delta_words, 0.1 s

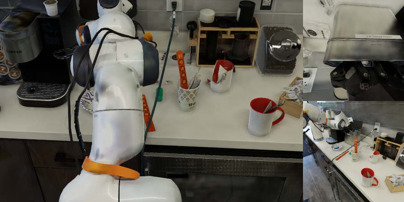R -171 714 1384, -7 71 70, -100 -2 -8, 34. Camera 901, -1 62 79, 100 2 0

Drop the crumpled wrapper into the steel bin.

R left 5 up 10 away 5 tipaway 1 cw 1 tipright 1 open 22
